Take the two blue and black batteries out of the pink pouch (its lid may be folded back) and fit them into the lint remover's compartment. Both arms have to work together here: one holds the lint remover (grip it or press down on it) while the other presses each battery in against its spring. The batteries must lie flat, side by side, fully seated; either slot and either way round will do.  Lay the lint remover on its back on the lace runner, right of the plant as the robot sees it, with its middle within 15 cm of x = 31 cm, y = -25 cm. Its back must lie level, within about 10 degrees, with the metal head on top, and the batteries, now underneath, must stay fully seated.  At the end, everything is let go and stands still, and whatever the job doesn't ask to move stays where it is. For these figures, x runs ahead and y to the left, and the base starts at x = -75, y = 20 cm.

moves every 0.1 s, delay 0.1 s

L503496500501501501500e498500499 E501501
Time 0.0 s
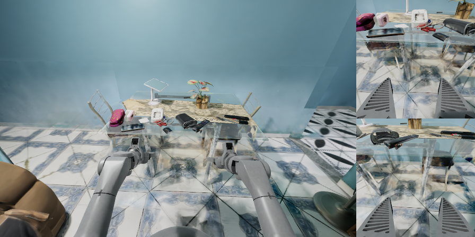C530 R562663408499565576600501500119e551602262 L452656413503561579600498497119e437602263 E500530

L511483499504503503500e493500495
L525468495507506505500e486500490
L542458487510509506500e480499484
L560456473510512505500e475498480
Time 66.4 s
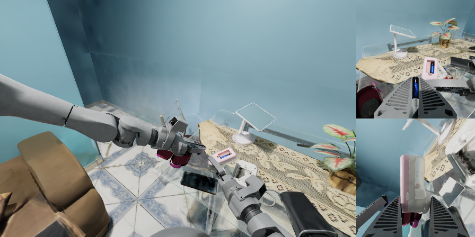C530 R539629368476522595542590490073e623573258 L529610373581549533539499408012e406511311 E500530

L507496495502505495490
L506497496502504496490
L507495494502505496490
L507496494502504496490
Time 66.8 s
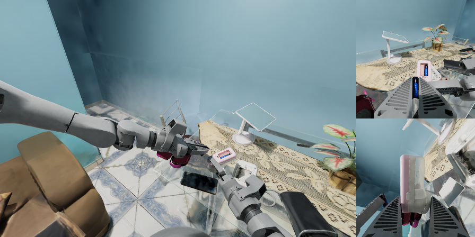C530 R539629368476522595542590490073e623573258 L532609370586542528531500405012e406515312 E500530

L507496496502504496490
L506496496501504497490
L506496496501503497490
L506496496502503497490
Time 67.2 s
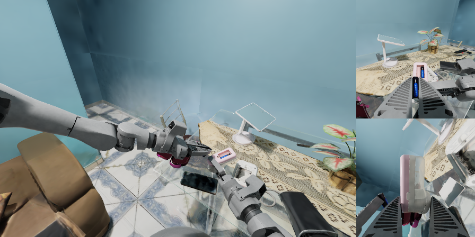C530 R539629368476522595542590490073e623573258 L534609368589539524526500403012e406518313 E500530

L505496496502503497490
L503497498
L502497499
L502497499
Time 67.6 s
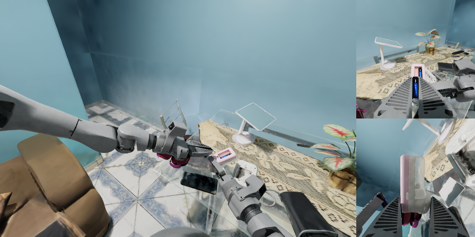C530 R539629368476522595542590490073e623573258 L535609367591536522524501403012e407520313 E500530

L502496500
L502496500
L502496500
L502498500
hold
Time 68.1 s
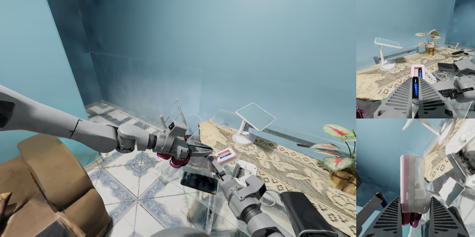C530 R539629368476522595542590490073e623573258 L535608367591536522523501403012e407520313 E500530

hold
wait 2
L512496502500501501490
L524493504
L529495506
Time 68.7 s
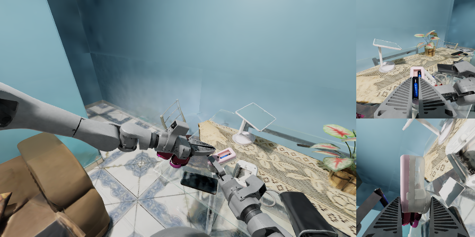C530 R539629368476522595542590490073e623573258 L539606367591535521522502402012e409519314 E500530

L528497508499500501490
L527502506
L526505506
L518510504
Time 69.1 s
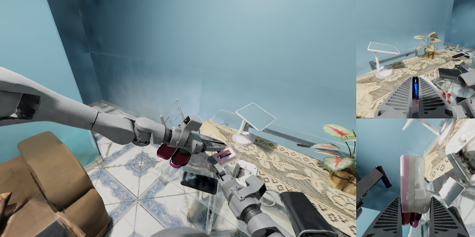C530 R539629368476522595542590490073e623573258 L550604370591535520521502402012e416519319 E500530

L511514503e508512504
L504515502e503513502
L500516501
L498513501
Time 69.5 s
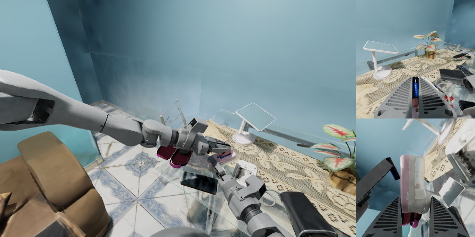C530 R539629368476522595542590490073e623573258 L554607371591536520521501402012e420522321 E500530

L498508501
L498504501500500501514
L499502501500500501510
L499502500500500501508
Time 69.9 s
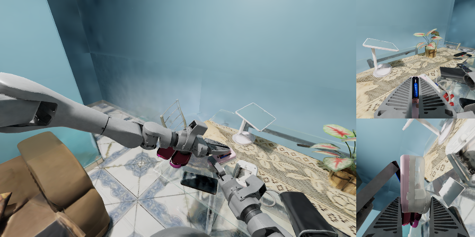C530 R539629368476522595542590490073e623573258 L554610371591536520521501402016e421524321 E500530

L499502500
L498502501
L498502500
L499496500501500499500
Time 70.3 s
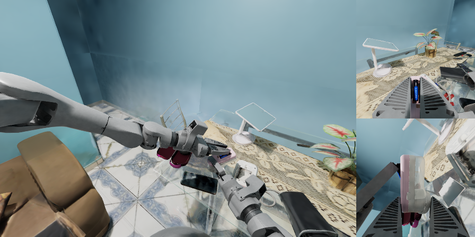C530 R539629368476522595542590490073e623573258 L554610371591537520521501402020e421524321 E500530

L499489499501500497500
L506485501502500491500
L513484502503500486500
L511494500501500490479
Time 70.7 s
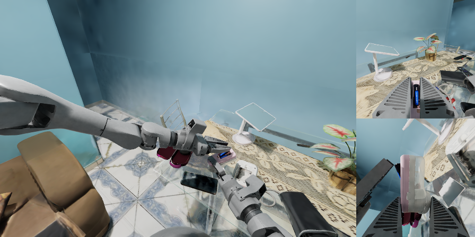C530 R539629368476522595542590490073e623573258 L555605372593529521521502402020e420526321 E500530

L508501498499500496479
L507500499
L504498500
L502498501
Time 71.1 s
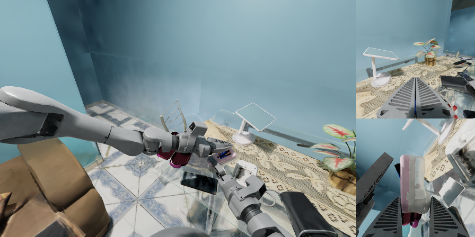C530 R539629368476522595542590490073e623573258 L558605371595524521521502402000e422531321 E500530

L501498501
L501498501
L501498501
L501498501
L500498501
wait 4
L498503499
L496505498501500500500
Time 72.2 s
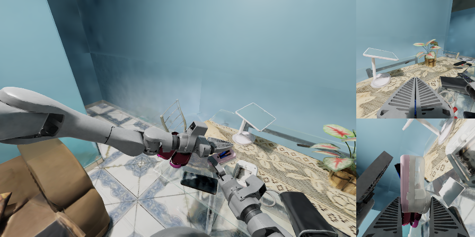C530 R539629368476522595542590490073e623573258 L558605372595523521521501402000e422531321 E500530

L495507498
L495508499
L495508499
L495507498
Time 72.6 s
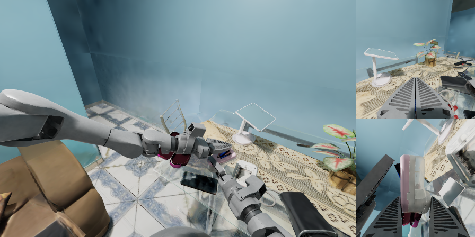C530 R539629368476522595542590490073e623573258 L557606371595523521522502402000e421532321 E500530

L496507498
L497507498
L498509497
L498511497
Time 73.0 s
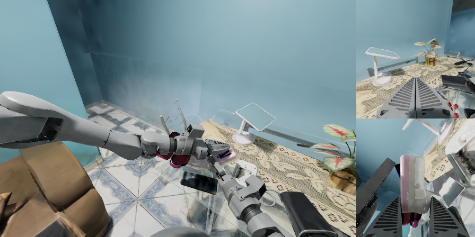C530 R539629368476522595542590490073e623573258 L556607372595522522522502402000e421533321 E500530

L500511496
L501510496
L502509496
L502509497
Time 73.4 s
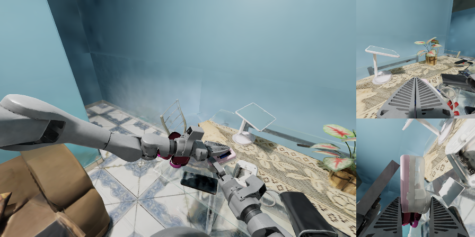C530 R539629368476522595542590490073e623573258 L556610372595523522522502403000e422535321 E500530

L501506497
L501504497
L500503497
L500503497
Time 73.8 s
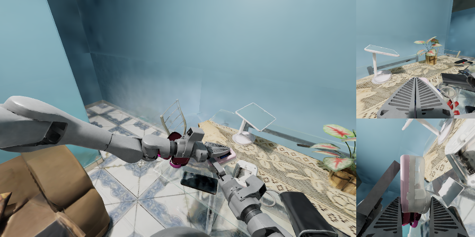C530 R540629368476522595542590490073e623573258 L556611372595522522522502402000e422536321 E500530

L500503497
L500503497
L500503498
L500503499
L500502499
L495491498
L491479498500500501500
L481479501500500508514
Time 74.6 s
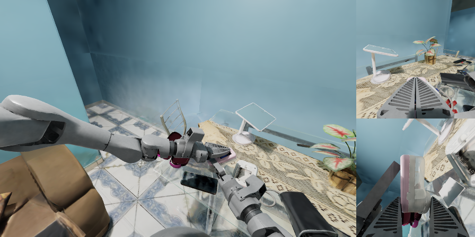C530 R539629368476522595542590490073e623573258 L556610370595523521521502402000e421534321 E500530

L472486504500501513511
L469491507500501516520
L469495505499501516512
L482494504500501510507e490477492
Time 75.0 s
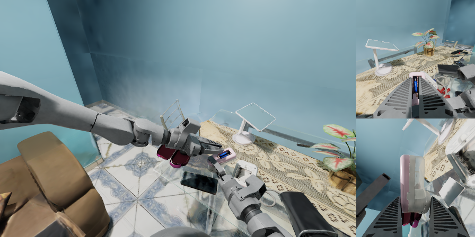C530 R539629368476522595542590490073e623573258 L545608369590540518518503402017e415519318 E500530

L484495504500501509513e492482493
L481501501499501510513
L481500501499501510507
L489497502500500506500
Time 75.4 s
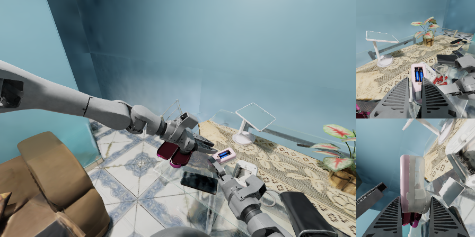C530 R539629368476522595542590490073e623573258 L538608370583553516516505401032e412511315 E500530

L492497502500500505513
L491499501499500505513
L491499501499501505507
L492499500499501504500
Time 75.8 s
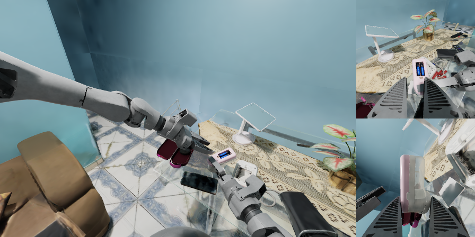C530 R539629368476522595542590490073e623573258 L534608370579559515515505401043e412506314 E500530

L493498501500500504500
L494498501500500504500
L495498500500500503500
L494499500499500503500
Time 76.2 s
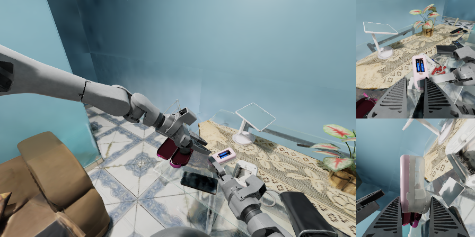C530 R539629368476522595542590490073e623573258 L532608370576563514514506401043e413503313 E500530

L496499500
L498498501
hold
hold
